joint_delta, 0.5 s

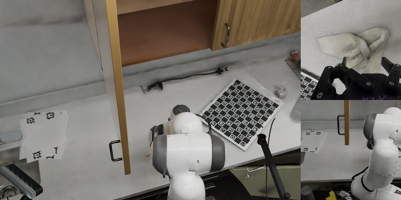R joints -26 3 2 -150 0 162 -1, 436 -200 75, 15 -7 -99, 40 92 0, 88. Camera -370 269 1514, 59 -25 -77, -38 -92 0

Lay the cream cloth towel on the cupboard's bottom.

R502576496518491562507444
